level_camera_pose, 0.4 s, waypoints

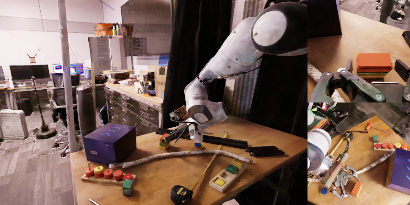R 58 413 834, -69 58 43, 53 0 85, 78. Camera 469, -1 25 97, 100 2 0
R514603459431558543553500585078

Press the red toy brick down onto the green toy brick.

R512606460431558543553500585079
